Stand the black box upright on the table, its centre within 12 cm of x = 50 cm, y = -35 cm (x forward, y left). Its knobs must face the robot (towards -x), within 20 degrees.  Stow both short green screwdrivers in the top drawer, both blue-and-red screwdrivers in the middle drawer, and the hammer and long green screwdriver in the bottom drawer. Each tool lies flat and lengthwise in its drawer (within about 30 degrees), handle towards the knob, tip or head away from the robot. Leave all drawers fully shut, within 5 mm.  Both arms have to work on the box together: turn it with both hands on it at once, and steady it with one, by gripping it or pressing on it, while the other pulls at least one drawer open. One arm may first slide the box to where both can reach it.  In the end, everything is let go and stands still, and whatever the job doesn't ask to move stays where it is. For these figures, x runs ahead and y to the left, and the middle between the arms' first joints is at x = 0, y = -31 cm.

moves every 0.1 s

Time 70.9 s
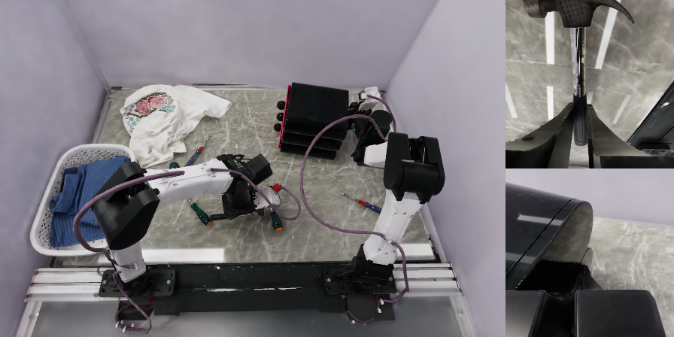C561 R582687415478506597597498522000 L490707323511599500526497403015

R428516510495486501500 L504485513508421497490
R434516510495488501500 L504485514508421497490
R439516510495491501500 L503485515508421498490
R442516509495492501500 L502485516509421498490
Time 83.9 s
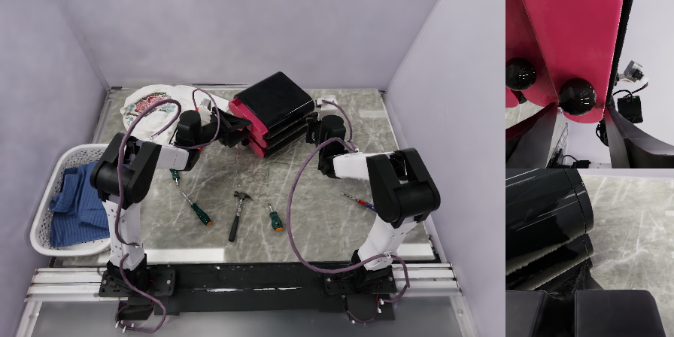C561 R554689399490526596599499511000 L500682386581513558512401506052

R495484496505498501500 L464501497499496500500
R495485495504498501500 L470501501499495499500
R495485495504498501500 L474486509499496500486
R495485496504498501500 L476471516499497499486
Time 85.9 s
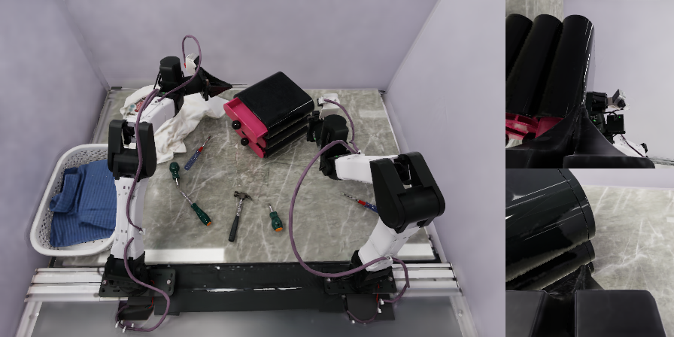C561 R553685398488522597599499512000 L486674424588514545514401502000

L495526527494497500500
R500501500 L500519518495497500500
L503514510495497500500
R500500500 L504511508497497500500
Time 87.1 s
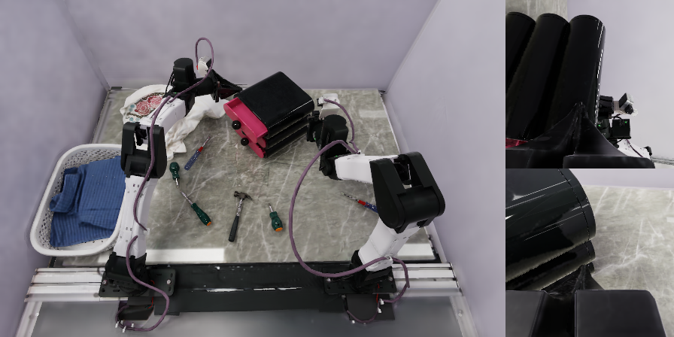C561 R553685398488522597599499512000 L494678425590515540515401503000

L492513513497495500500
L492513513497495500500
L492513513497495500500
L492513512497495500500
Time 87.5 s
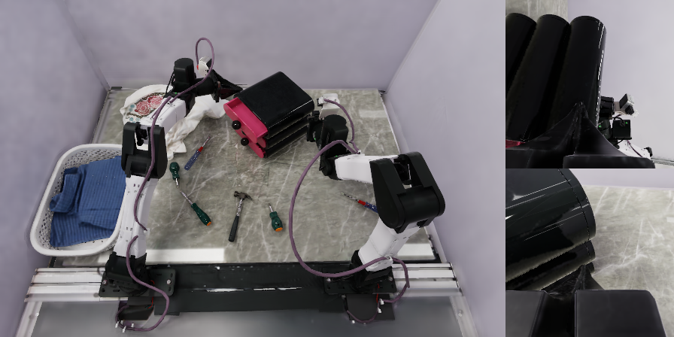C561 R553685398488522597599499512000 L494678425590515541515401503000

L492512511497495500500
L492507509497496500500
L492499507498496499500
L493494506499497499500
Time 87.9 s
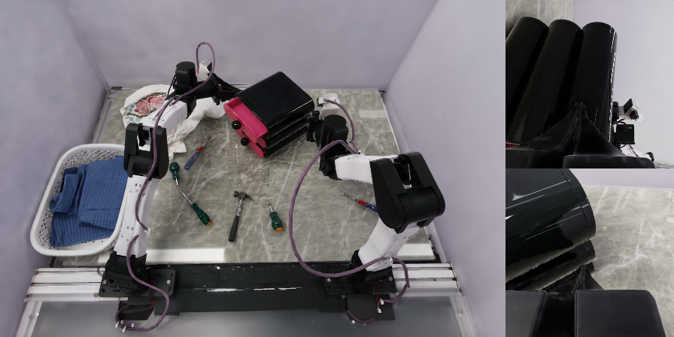C561 R553685398488522597599499512000 L494683426589517542516401506000

L493494504
L495494502
L497495501
L497495501
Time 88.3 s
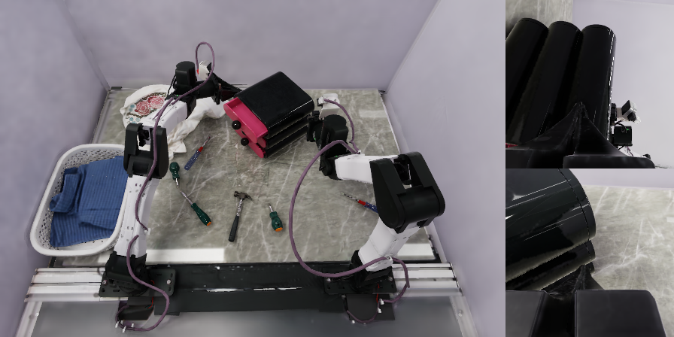C561 R553685398488523597599499512000 L494682427589517543515401508000

L497496501
L498496500
L499496500
L500496499
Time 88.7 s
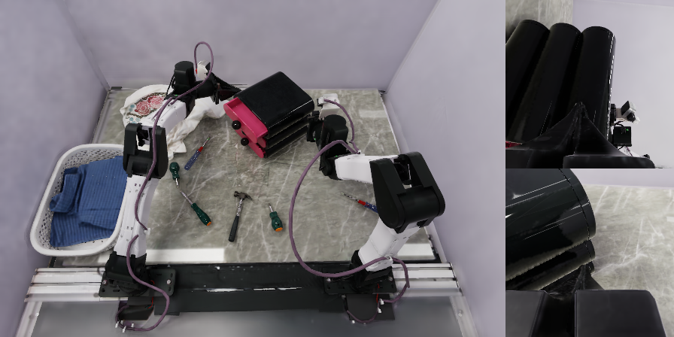C561 R553685398488523597599499512000 L493682427589517543515401508000

L501496499
L501496499
L501496500
L501497500
L501496500
L501496500
L501497500
R493498509 L503497498501501500500
R485498517 L506497497501502500500
R483497520 L508497494
R486505518 L508498492
R491511519 L506499485501497500500
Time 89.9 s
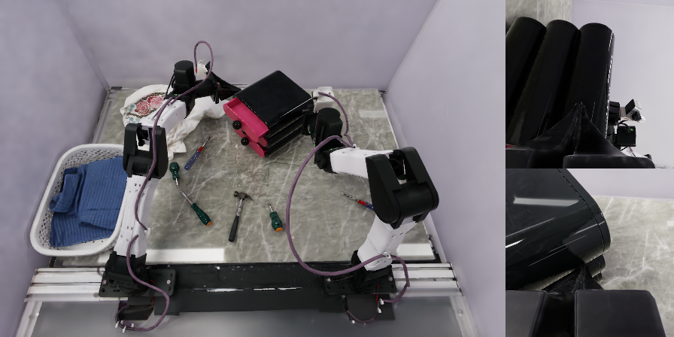C561 R549683403488522597599499512000 L493682427589517543515401507000

R491509524 L505500479501493500500
R489504531 L504497474501488500500
R487501534 L504488475504484499500
R485499533502491501500 L506485474505484499500
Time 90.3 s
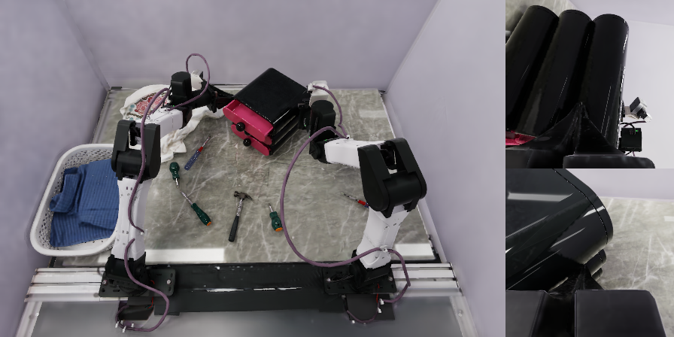C561 R548685411490524597599498510000 L489685421580521556516402513000

R484497532502482502500 L508485474506484498500
R483497529502474502500 L512486473506484498500
R478497528502469502500 L514487472505484498500
R475497525502466502500 L515487471505484497500
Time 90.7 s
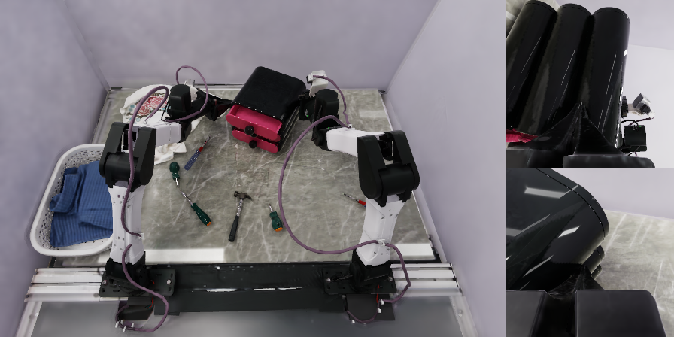C561 R546684421475524594597499526000 L487685415567522571515402515000

R471499522502465501500 L515487472505484497500
R468500519501464501500 L514488473505483497500
R465501516501463501500 L514489473505483497500
R463501512501462501500 L515489473504482498500
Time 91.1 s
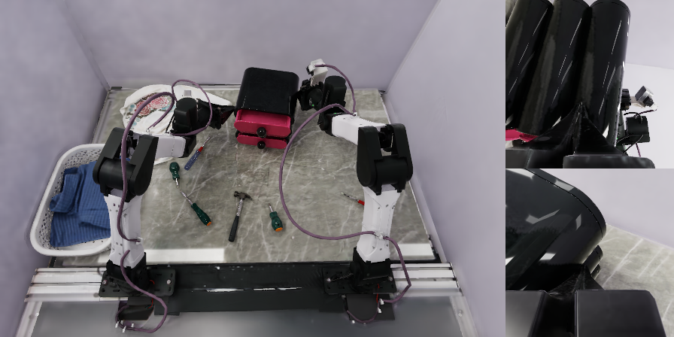C561 R543684430453523585587500549000 L488684409552521583513402517000

R462502509500462501500 L516489473504482498500
R465504502500467501500 L516489477504486497500
R468506496499472502500 L514490482504490497500
R475508489498479502500 L510490488504495496500
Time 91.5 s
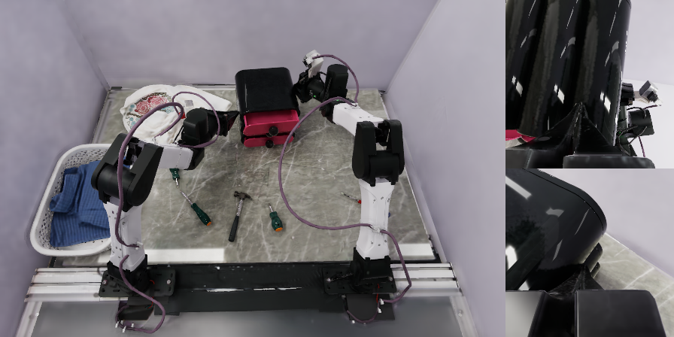C561 R539682435436522574575498566000 L490684404538521590512402518000

R479508487497483502500 L508491491504498497500
R495509484497490502500 L495492494503504497500
R511509482498496503500 L483493498503508497500
R514509482498498503500 L482494498502509497500
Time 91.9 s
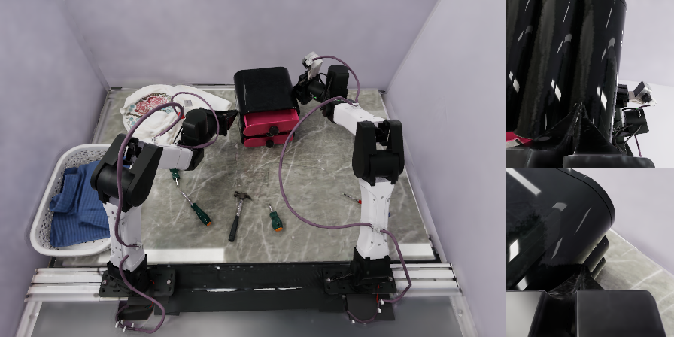C561 R539685433432523570571500570000 L488682405539519590510402516000

R522504485 L478495497502507498500
R528490493 L480499494501505499500
R531479488504499502500 L490485491498506501514
R533474479504499502500 L498472489495508503512
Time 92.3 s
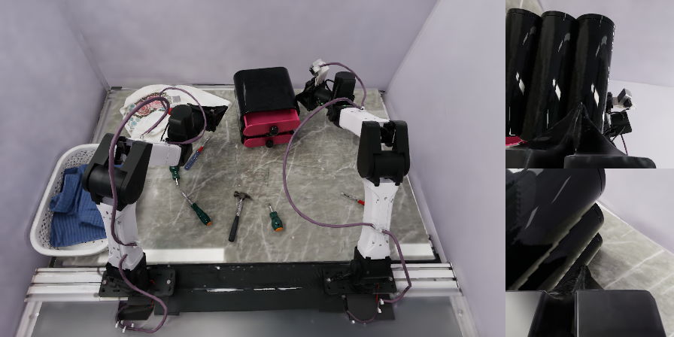C561 R546689430432525569572503569000 L481680406541518589509402516006

R531473471504498501500 L502461490492508505511
R519474478505497501500 L503469493493507505500
R514481474505497501514 L502473494491506506513
R511492467504497500514 L501485493486506508513
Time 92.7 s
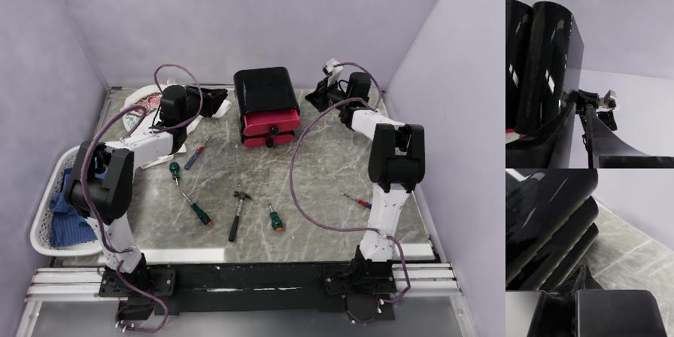C561 R552683423432524570572503569007 L482663405545519587511402516019

R513501457502497500513 L501486494482506510510
R509500454503498500516 L513484495483506510513
R504495455506498500514 L525487495484507510513
R497494457507498500510 L534499494483507510510
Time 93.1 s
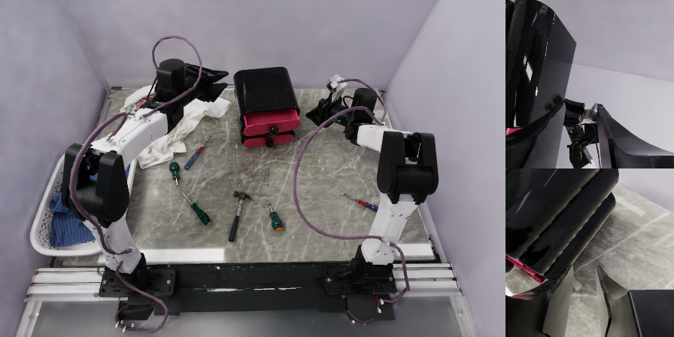C561 R554687408432526569572506569028 L484649407546529584517404524036

R490496459507499500515 L539520493483506510508
R485498460507501500514 L541540495482506510507
R484501461506502500511 L534557499482504510505
R480502463505507500513 L530557503483502510507
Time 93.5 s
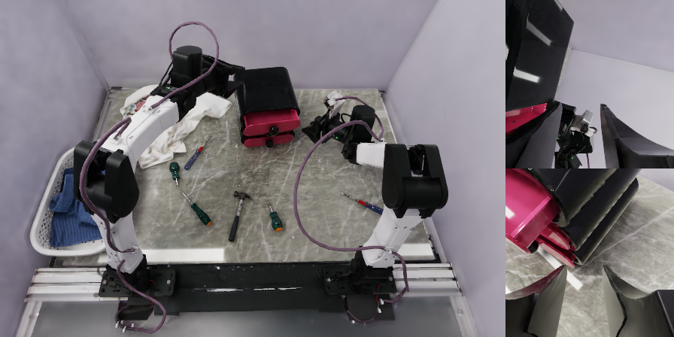C561 R550689395432525569572503569043 L495649406550538578523408531043

R480502466505512501513 L529547504486502509507
R482502469504516501509 L530536503489502508505
R481503471504518501500 L525536501491502506500
R482503475505520501500 L517542499492501505500
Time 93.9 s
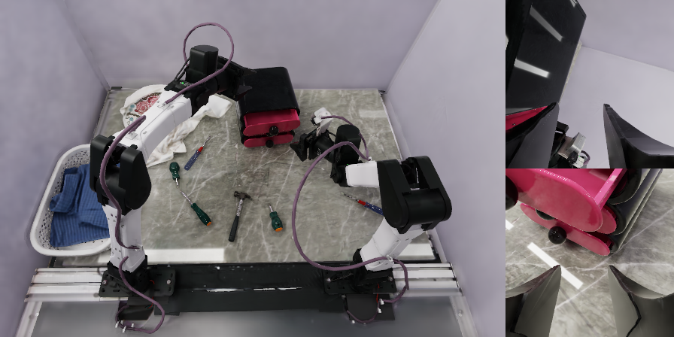C561 R541693383439526575578502563054 L502653407550545574527410536049

R484504477505521501500 L511548499493500505500
R483506479504522502500 L507553500493499504500
R483507481504524502500 L507559500494500504500
R484505484505524503500 L508560500494500503500
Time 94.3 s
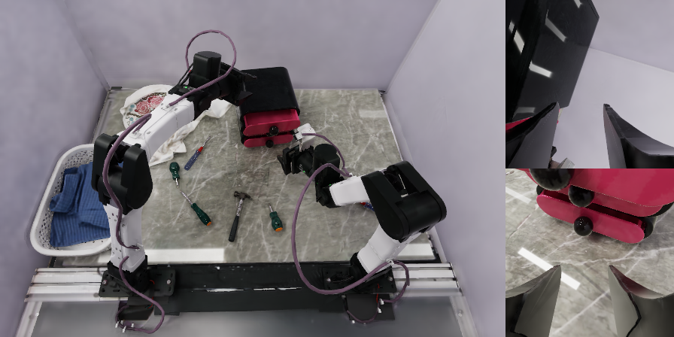C561 R530696373450526582585499552054 L502659407549547573528412538049

R482510490505525503500 L509550500495501503500
R485516496503525503500 L509539500496501502500
R488522500501524502500 L508529499497501502500
R494516504501521502500 L508527498497501502500
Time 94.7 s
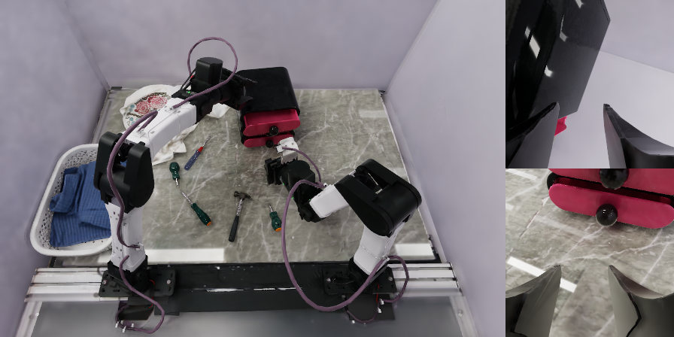C561 R521703368463527589592497539054 L502663407548548573528412539049

R497504514504519504500 L508529498497501502500
R499501518504516504500 L507530497496501502500
R500503518503513503500 L506528497496500502500
R500506514502511502500 L504522498496500502500
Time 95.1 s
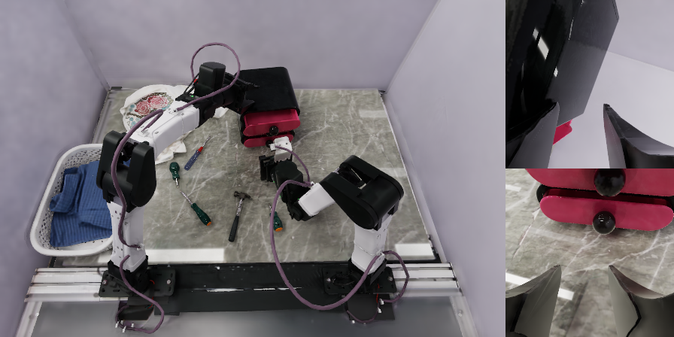C561 R519703372474523594596497528054 L504667407549548573528412539049

R500507510501509502500 L501513499
R499508509501508502500 L499513499497500502500
R499508509501507502500 L498513498497500502500
R499508509501507502500 L498512498496500502500
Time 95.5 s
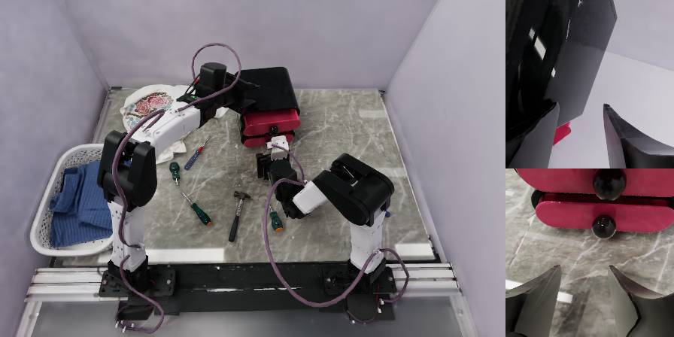C561 R518705374479523595597497523054 L505667407549547573528412538049

R499507507501506502500 L498512498496500502500
R500505505501505502500 L498512498496500502500
R501504503501504502500 L498512498496500502500
R502503502501503501500 L498512497496500502500
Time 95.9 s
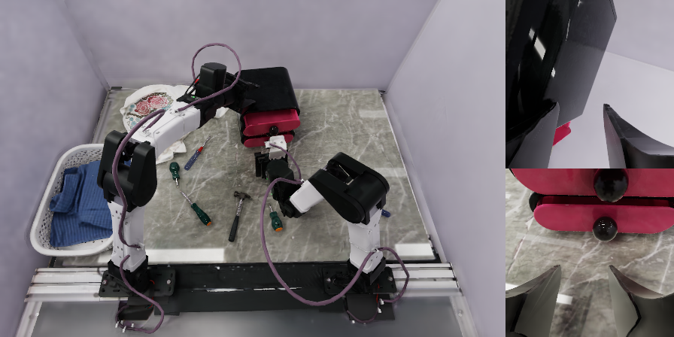C561 R517705376481522596598497520054 L505667407549547573528412538049

R503504502 L498511497496500502500
R502504502 L498511498496500502500
R502504502 L498511498496500502500
R502504502 L498512497496500502500
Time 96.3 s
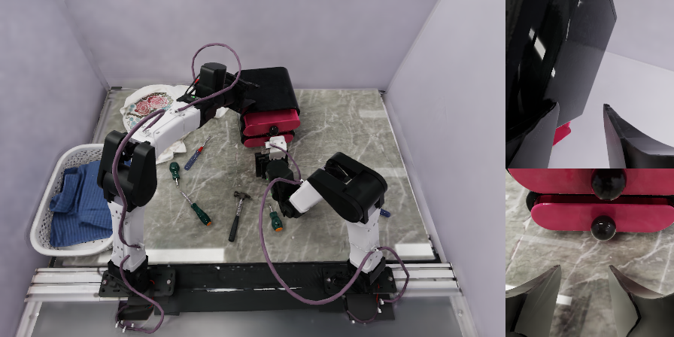C561 R517706376482522596598497519054 L505667407549547573528412538049

R501501501 L498511498496500502500
L498511498496500502500
R500498501 L498511498496500502500
L498511498496500502500
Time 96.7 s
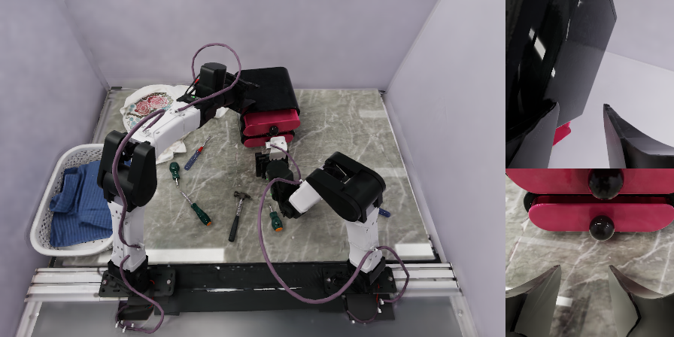C561 R517706376483521596598498518054 L505667407549547573528412538049

L498511497496500502500
L498511498496500502500
L498511498496500502500
R503478496495497499500 L498511498496500502500
R505456492491494498500 L498511498496500502500
R510435487487492498500 L498512498496500502500
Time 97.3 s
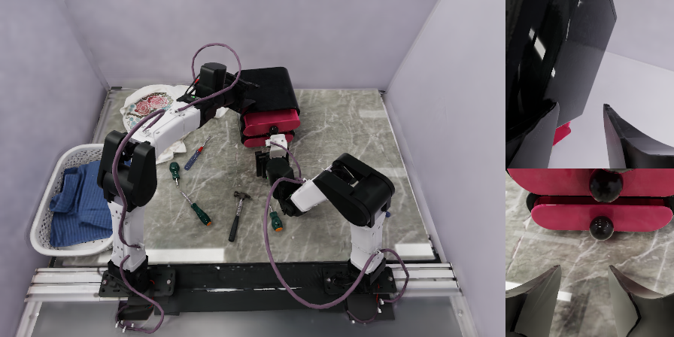C561 R517700375481525595598498520054 L505667407549547573528412538049

R512421484486490498500 L498511497496500502500
R515440491483490495500 L498511498496500502500
R516471495478489490500 L498511498496500502500
R512507494478491488500 L498511498496500502500
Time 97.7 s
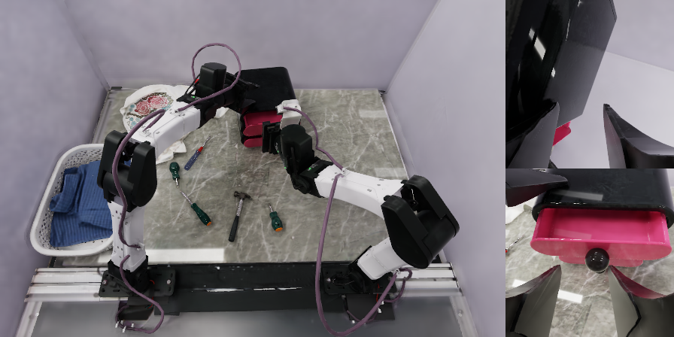C561 R520671377475526593597503525054 L505667407549547573528412538049

R509526489480493489500 L498511498496500502500
R506529484486494491500 L498511498496500502500
R503520487491495494500 L498511498496500502500
R503511492494496496500 L498511498496500502500
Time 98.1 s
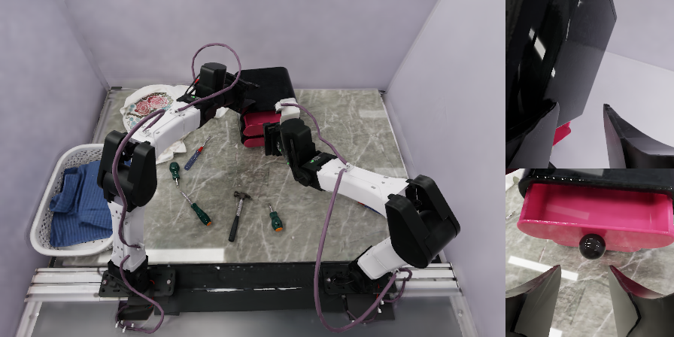C561 R521676376474538588596500529054 L505667407549547573528412538049

R503508493496497497500 L498511497496500502500
R503506495497498498500 L498511498496500502500
R503502497 L498512498496500502500
R503499499 L498512498496500502500
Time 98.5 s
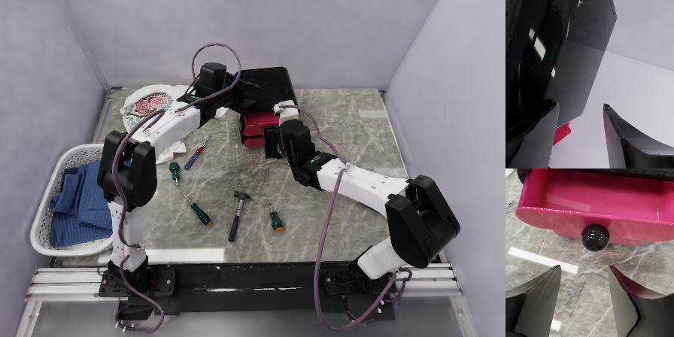C561 R521678374472542586595499531054 L505667407549547573528412538049

R503498500 L498511498496500502500
R503498500 L498511498496500502500
R502497500 L498511498496500502500
L498511497496500502500
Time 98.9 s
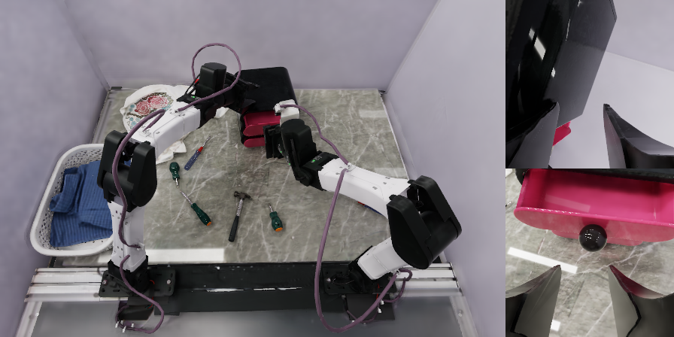C561 R521678374472542586595499531054 L505667407549547573528412538049

L498511498496500502500
L498511498496500502500
L498511498496500502500
L498512498496500502500
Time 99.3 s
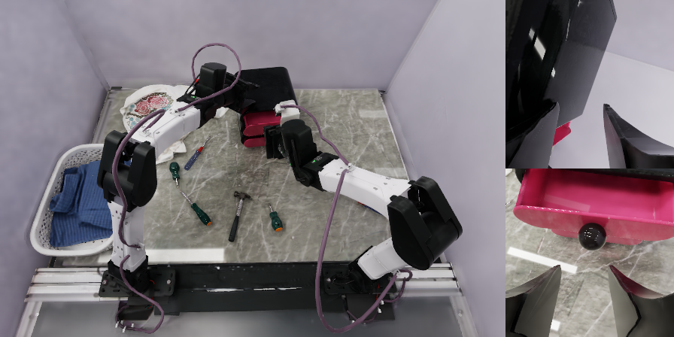C561 R522678374472542586595499531054 L505667407549547573528412538049

L498511498496500502500
L498511497496500502500
R499500508 L498511498496500502500
R499500515 L498512498496500502500
R497500526 L498511497496500502500
R493499535 L498511497496500502500
R487497542 L498512498496500502500
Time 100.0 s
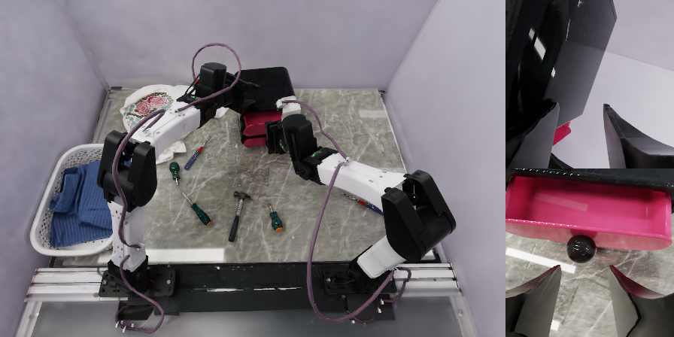C561 R523679380474543586596499529054 L505667407549547573528412538049

R486495543 L498511498496500502500
R486495544 L498511498496500502500
R486496546 L498511497496500502500
R488497538 L498511497496500502500
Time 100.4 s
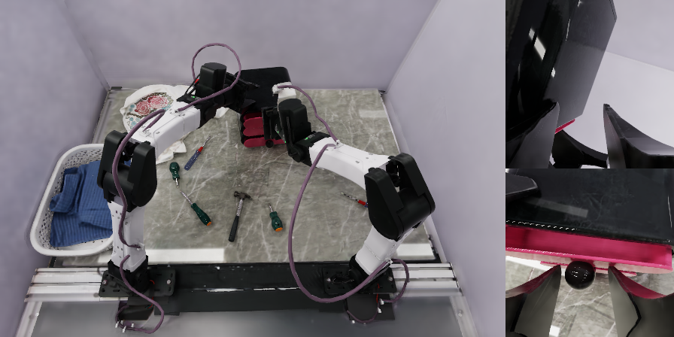C561 R520678392474542587596499529054 L505667407549547573528412538049

R490498529 L498511498496500502500
R492500517 L498511498496500502500
R493500512 L498511497496500502500
R493500511500498500494 L498511497496500502500
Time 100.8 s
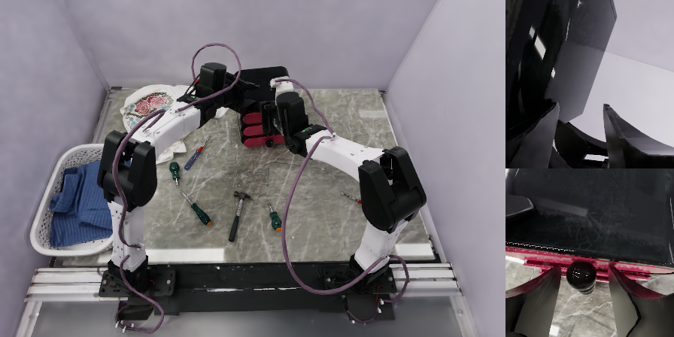C561 R519678396474543586596499530054 L505667408549547573528412538049

R494499511501498501494 L498512497496500502500
R494498509501499501460 L498511497496500502500
R493497507502499501460 L499511497496500502500
R494497507502499501461 L499511497496500502500
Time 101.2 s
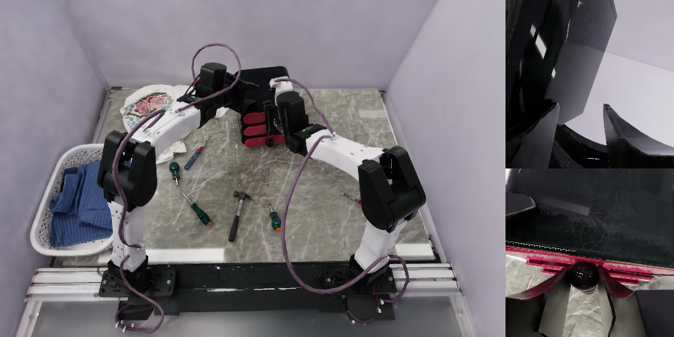C561 R519678396472544585595499531031 L505667408549547573528412538049

R496497506502500501470 L498511497496500503500
R496498505502500501470 L498511497496500503500
R496498503502500501470 L498511497496500503500
R499498488 L498511497497500503500
R501498474 L498511497496500503500
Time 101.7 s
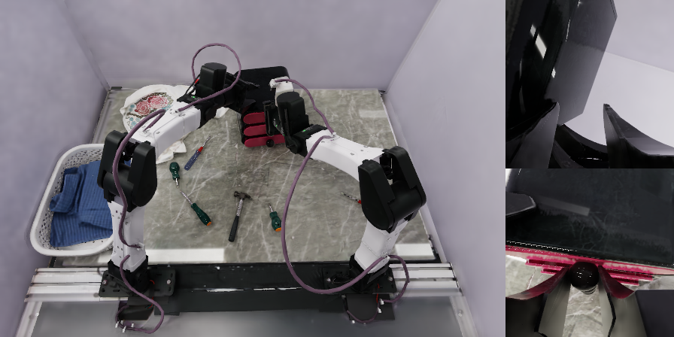C561 R519678395472543586595500532031 L505667408549547573528412538049

R502498472 L498511497496500503500
R505499465 L498511497496500503500
R505498463 L498511497497500503500
R506499459 L498511497496500503500
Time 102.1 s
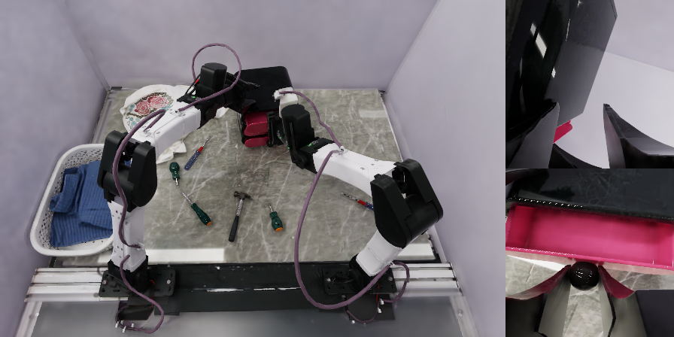C561 R522678384471542586595500532031 L505667407549547573528412538049

R506498455 L498511497496500503500
R506498455 L498511497496500503500
R505498457 L498511497497500503500
R505498456 L497511497497500503500
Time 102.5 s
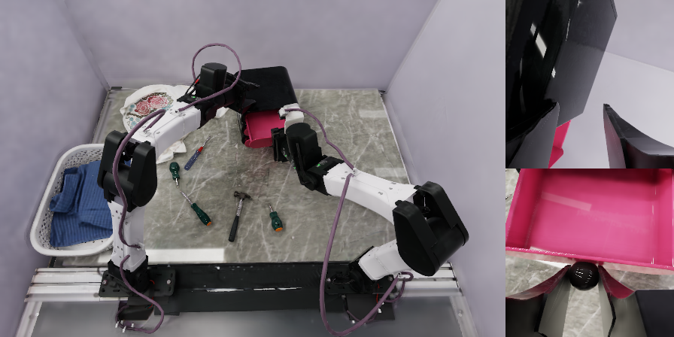C561 R524679370471542586595500532031 L505667407549547573528412538049

R505497456 L498511497496500503500
R505497457 L498511497496500503500
R502497470 L498511497496500503500
R500497484 L497511497496500503500
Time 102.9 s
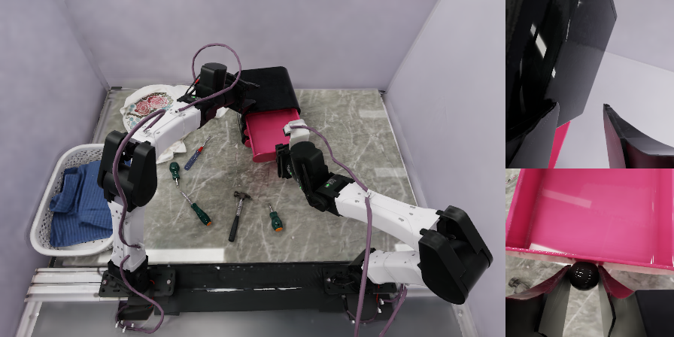C561 R527679358471542586595499532031 L505667407549547573527412538049

R497496496 L498511497497500503500
R497496499 L497511498497500503500
R497496500 L497511498497500503500
R496496500 L497511498497500503500
R496496501501501500517 L497499498497500503500
R496496502501501500517 L497486498497500503500
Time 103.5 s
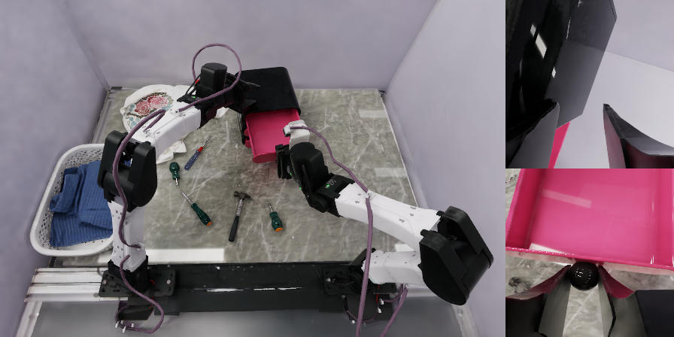C561 R527679358472542586595499532038 L505667407549548573528412539049

R496496501501501500516 L493473492497500503500
R497496499 L490460486
R497496499 L488453485
R498495491 L477457480502502504500
